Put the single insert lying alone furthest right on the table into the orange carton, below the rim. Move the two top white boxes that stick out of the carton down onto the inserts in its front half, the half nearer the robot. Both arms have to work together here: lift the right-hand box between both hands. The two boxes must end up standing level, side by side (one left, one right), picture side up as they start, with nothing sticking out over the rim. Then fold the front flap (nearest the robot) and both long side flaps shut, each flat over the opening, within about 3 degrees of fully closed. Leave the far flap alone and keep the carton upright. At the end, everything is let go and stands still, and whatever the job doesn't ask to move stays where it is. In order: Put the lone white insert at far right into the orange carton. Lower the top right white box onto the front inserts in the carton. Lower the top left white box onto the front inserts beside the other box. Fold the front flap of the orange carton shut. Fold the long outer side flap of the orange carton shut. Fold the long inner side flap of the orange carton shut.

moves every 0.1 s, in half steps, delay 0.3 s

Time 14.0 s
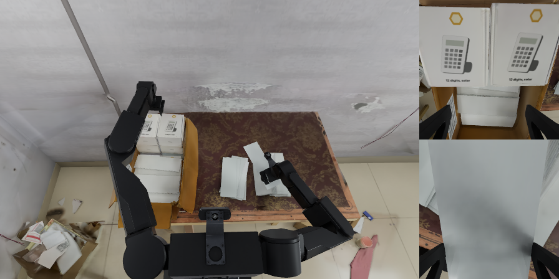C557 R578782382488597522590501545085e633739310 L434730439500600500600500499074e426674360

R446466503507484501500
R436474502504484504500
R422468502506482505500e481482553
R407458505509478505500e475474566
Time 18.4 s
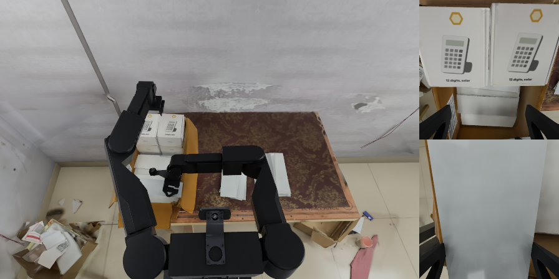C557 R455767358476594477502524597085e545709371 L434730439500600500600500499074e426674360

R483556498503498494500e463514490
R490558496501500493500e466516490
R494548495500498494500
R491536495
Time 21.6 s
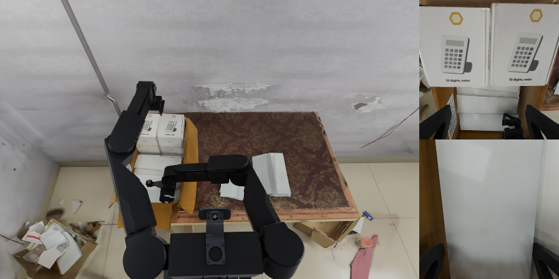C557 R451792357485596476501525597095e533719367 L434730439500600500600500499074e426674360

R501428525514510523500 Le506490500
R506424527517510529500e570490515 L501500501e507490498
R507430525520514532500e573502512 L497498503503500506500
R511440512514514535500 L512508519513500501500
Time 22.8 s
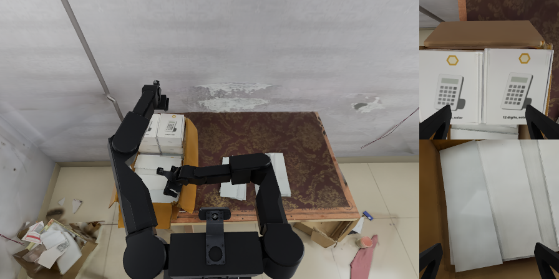C557 R453771366442581510520503598093e557721370 L439736452498596528600502500074e429677362

R529466510508514524500 L530554544525500499500
R530468511507514519500 L530552533517500496500
R545472519506516517500 L528556528515500495500
R557470530508518518500 L523552537522498496500
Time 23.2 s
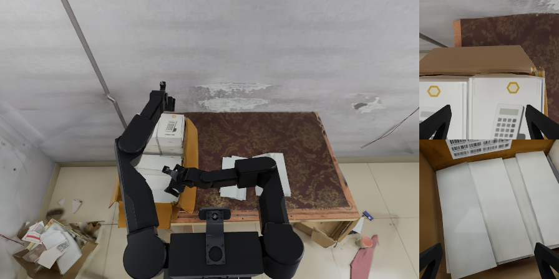C557 R455767367433572519528500596093e563725368 L445742460499590543600502499074e432682364

R561476531505518515500 L520550529517498496500
R563478535505518513500 L518546516507500498500
R561474534505518513500 L512532511506500497500
R573474542506522514500e572518471 L505524513507498498500
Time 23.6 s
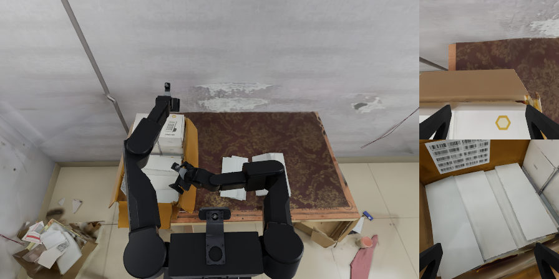C557 R464763373429562533540498591093e574728366 L450749469500581559600501499074e437689366

R555480528505514510500e555518475 L500524506
R546486520500512508500 L504526498
R544478523502512510500 L504522496
R548478527505514510500 L501518496
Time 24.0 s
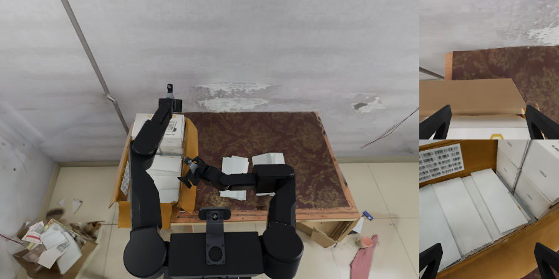C557 R475760380429555543551498586093e584730362 L452751471499578563600502498074e440692367

R546486523505514507500 L501520496
R535486515503508506500 L501518496
R527484511500506506500 L500512497
R528484514502508504500
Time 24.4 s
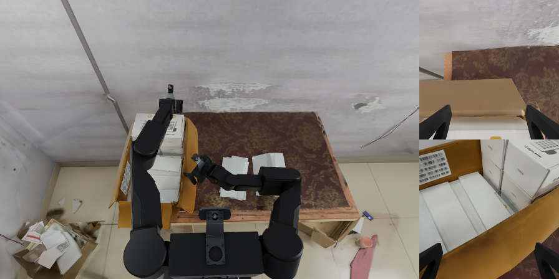C557 R481758384430551550557499582093e590732359 L452752471500578562600502499074e441693368

R524488509502506504500
R523490507502504504500
R526488510502506504500
R526488510502506504500
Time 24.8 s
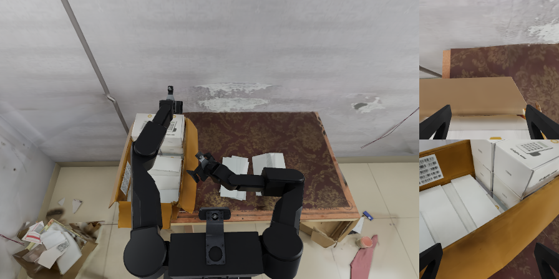C557 R484757386431550552560499580093e592732358 L452754471500579562600501499074e441694368

R522488506502506504500
R517490505
R511490502
R511490502
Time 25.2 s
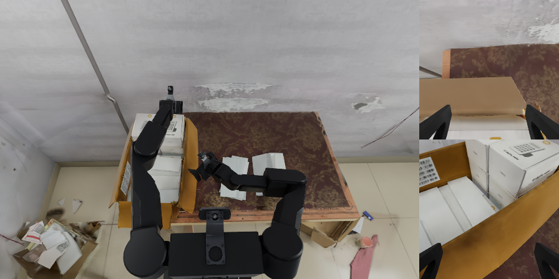C557 R486756388432548555562499578093e594732357 L452754471500579562600501499074e441694368

R511490502
R511490502
R511490502
R509494502
R506498500
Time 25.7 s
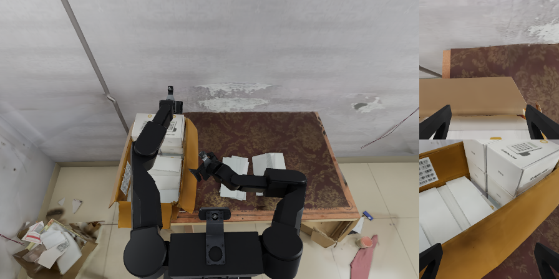C557 R487756388432548555562500578093e595733357 L452754471500579562600501499074e441694368

hold
hold
hold
hold
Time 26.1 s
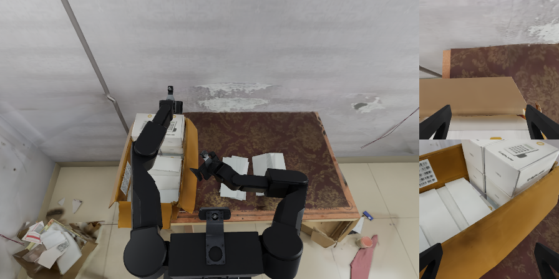C557 R488755388432548555563500578093e596732356 L452754471500579562600501499074e441694368

R499500501500498497460 L501502499499498499500
R499502501501494493460 L503504497
R496504507502490483460 L503510497
R495506514503486473460 L504516496497500497500
R492500520507482466460 L504524496
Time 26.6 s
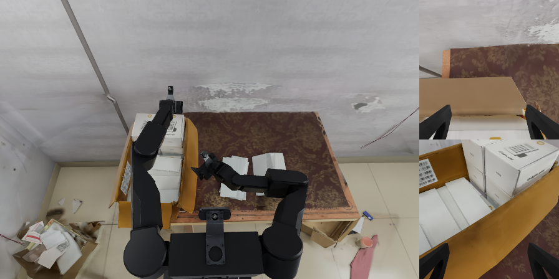C557 R487756387431548554561499579058e596731357 L452754471500579562600501499074e441694368

R490506520507482463474 L503530497
R482510516505480464495 L501528499
R475508513504478466500 L500526497
R478508515505478464500 L499522499
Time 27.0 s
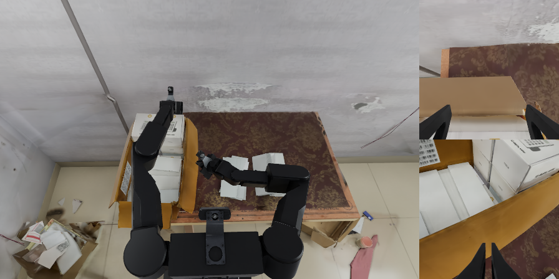C557 R488757388437561548550486585000e594723360 L452757471500579561600500499074e442695368

R481506518505480464500 L499524499
R478508518505482467500e450460525 L500524494497498500500
R473508518504484471500e447470522 L502522491494500500500
R461512519503490481500 L503520481487502499500
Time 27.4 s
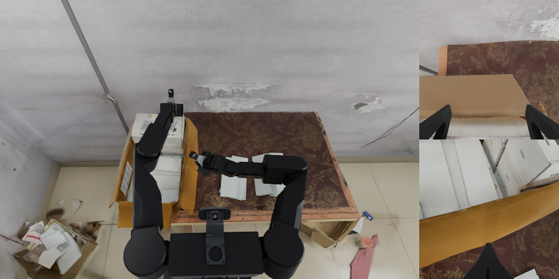C557 R486759389446574539532475591000e588714365 L452760471501579561600500499074e443698368

R454508523504496490500 L503520473480500498500
R450516519503498494500 L503520467476500500500
R449520521 L501520466476502500500
R446524521 L504520466479502500500
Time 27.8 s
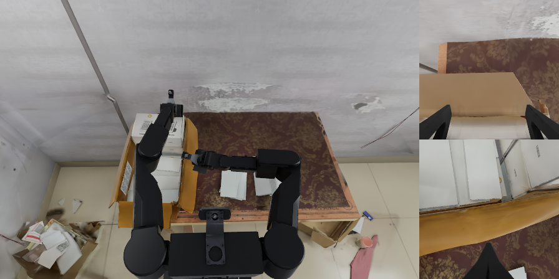C557 R480762391452580536522471593000e580711368 L452761469500582557600500499074e444698368

R446526521 L501520466479500500500
R446530521 L505520462479504500500
R447534520 L507520463480504501500
R447534520 L504520463480504501500
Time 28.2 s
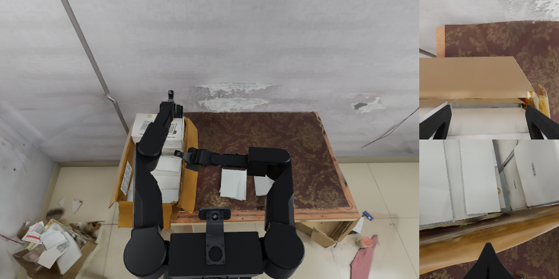C557 R472764395453580537522470593000e571711370 L452761464500589545600500500074e444696368

R449530521 L501520463482502499500
R452522524e441514500 L500520465482502499500
R456518522e448514498 L498522466484504499500
R464516516 L497520473489502501500e481508497
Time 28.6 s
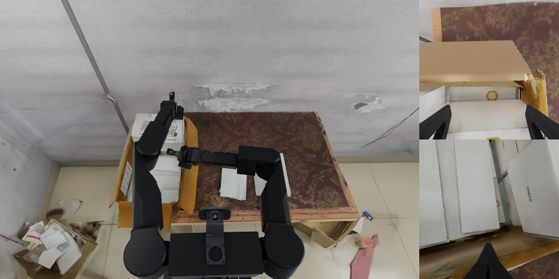C557 R464768399453580537521470593000e562712371 L453762460500593538600500499074e443695368

R468506514 L497520473489502501500
R469502513 L502520477489502498500
R469500510 L500522479489502498500
R471500506 L499520480490502499500
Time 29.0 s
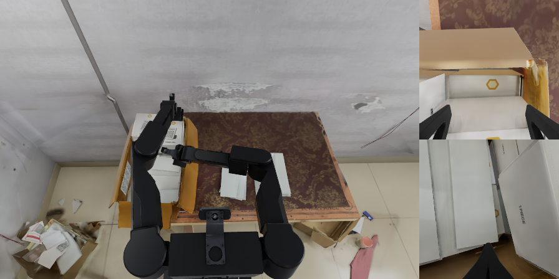C557 R458771403454581536521470593000e554714371 L453762457500595531600501498074e441694368

R473498506 L499520483493500499500
R475498507 L499520480491500498500
R473498506 L500520479490502499500
R476498503 L499520480491502498500
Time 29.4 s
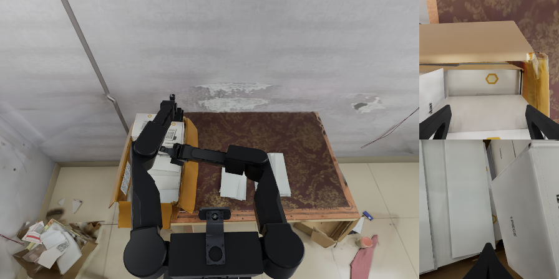C557 R455772405454581537521470593000e551714371 L453762455500596528600501498074e441694368

R480496501 L498518485493502499500
R486496498 L499518486
R486496498 L498518487
R486494495 L497518489
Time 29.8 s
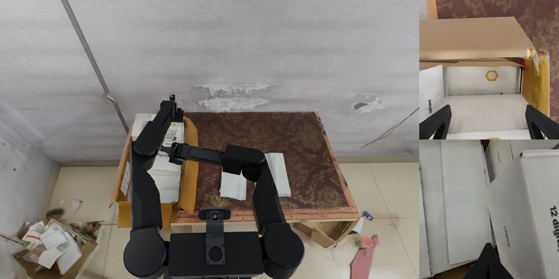C557 R453772407455581537521469593000e549714371 L453762454500597526600500498074e441693368

R486496495 L497518489
R487494496 L497518489
R494496500 L497518489
L497518489
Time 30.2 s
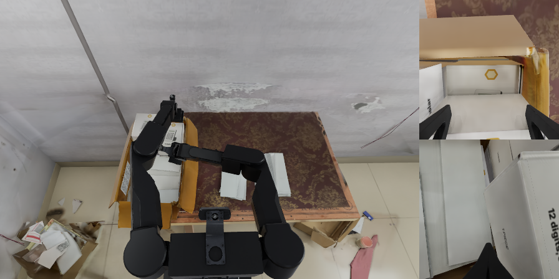C557 R452772406454581537521469593000e548714371 L454762454500597525600500498074e441693368

L497518489
L497518489
L497518489
L497516489
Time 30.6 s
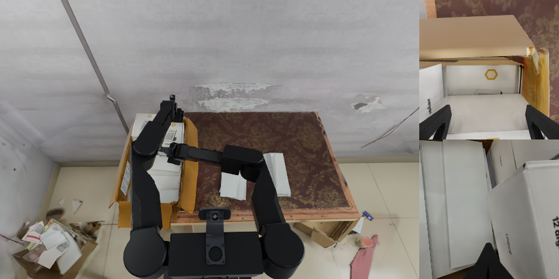C557 R451772406454581537520469593000e547714371 L454762454501597525600500497074e440693367

L497518489
R500498506 L500514494503500500500
R502498510 L503512500508502500500
R504496517 L509504508517504499500
R502496521 L514498518524506497500
R503494524 L517498523521506498500
R501496520 L514498526515504498500
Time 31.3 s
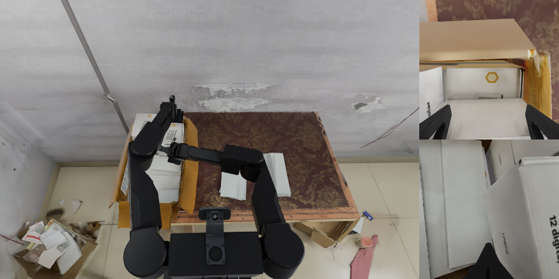C557 R452773407454581536520470593000e547714371 L453763455500595531600500498074e438694367

R501494511 L510494522510502498500
R499494507 L504496517503498500500
R500494508 L504498517
R502494510 L505498510500496500500
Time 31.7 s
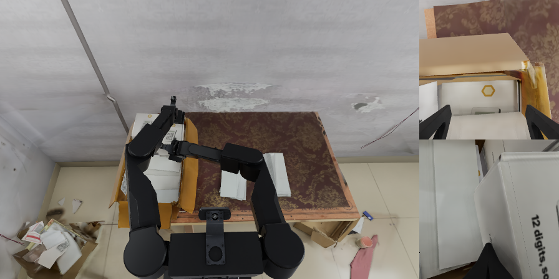C557 R452773410455581537520469593000e547713371 L455765458503591541600500494074e436695367

R503494511 L500496500497496500500
R505494513 L501494493494498500500
R505494513 L500494494
R506494517 L501494493497500500500
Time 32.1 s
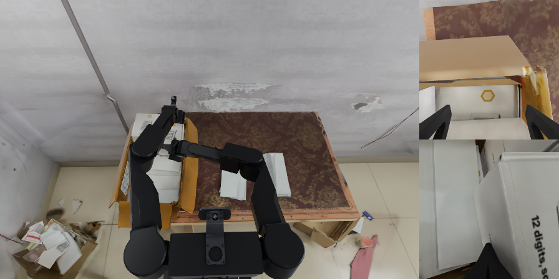C557 R452773411454581536519470593000e546713371 L455766459502592540600500495074e438697367

R508494518 L504496490496500499500
R508494518 L504496490
R509494519 L505496494
R509494519 L507498495
